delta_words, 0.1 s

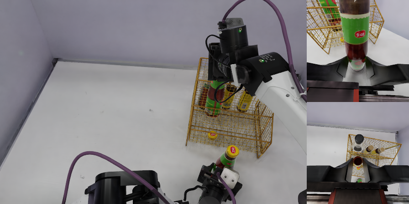R 196 491 528, 5 55 83, 100 -5 -3, 31. L 215 726 323, 49 0 87, 87 2 -49, 54. Camera 777, 0 77 64, 100 0 0

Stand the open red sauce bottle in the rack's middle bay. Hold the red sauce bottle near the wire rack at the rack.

R left 2 down 15 away 3 tipaway 4 ccw 1 tipleft 2 close 31 L left 1 down 2 tipleft 1 close 41
